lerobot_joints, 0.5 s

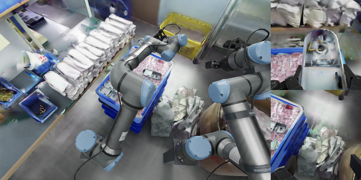R joints -73 -55 -112 -76 82 15, 377 -369 424, 48 0 -88, -2 -100 -1, 87. L joints -119 -135 -59 -70 142 -88, 733 -25 217, 45 65 -61, 85 -52 7, 66. Camera -136 39 1046, 49 2 -87, 6 -100 1
{"right_j1.pos": -73.3, "right_j2.pos": -54.6, "right_j3.pos": -111.5, "right_j4.pos": -76.1, "right_j5.pos": 82.1, "right_j6.pos": 14.8, "right_grip.pos": 100, "left_j1.pos": -119.5, "left_j2.pos": -135.4, "left_j3.pos": -59.0, "left_j4.pos": -69.5, "left_j5.pos": 142.0, "left_j6.pos": -87.7, "left_grip.pos": 76}

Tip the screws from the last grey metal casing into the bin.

{"right_j1.pos": -73.3, "right_j2.pos": -54.6, "right_j3.pos": -111.5, "right_j4.pos": -76.1, "right_j5.pos": 82.1, "right_j6.pos": 14.8, "right_grip.pos": 100, "left_j1.pos": -109.0, "left_j2.pos": -112.5, "left_j3.pos": -67.5, "left_j4.pos": -80.8, "left_j5.pos": 145.6, "left_j6.pos": -91.0, "left_grip.pos": 41}
